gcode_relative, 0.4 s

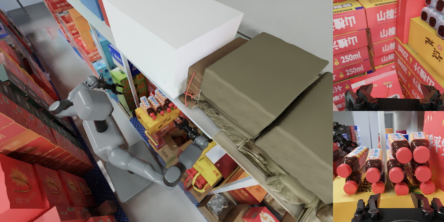R 525 -118 680, -4 97 -24, 100 3 -3, 58. L 296 451 643, 76 -31 -57, -37 -93 1, 89. Camera 97 -615 1795, 30 46 -84, 83 -56 0

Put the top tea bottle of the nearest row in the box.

T1 G91 G1 X34.3 Y50.5 Z41.8 A1.8 B-1.3 C6.1 S56.8
